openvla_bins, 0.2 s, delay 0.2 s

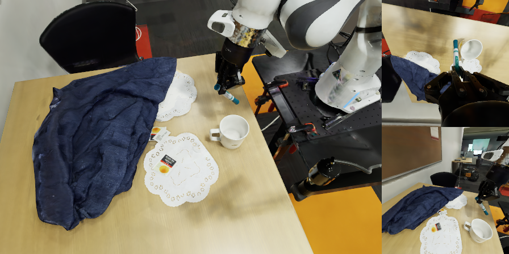R 90 -116 702, -20 59 78, 34 79 -51, 19. Camera 731, 0 -53 -85

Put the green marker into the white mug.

131 134 123 126 122 130 0
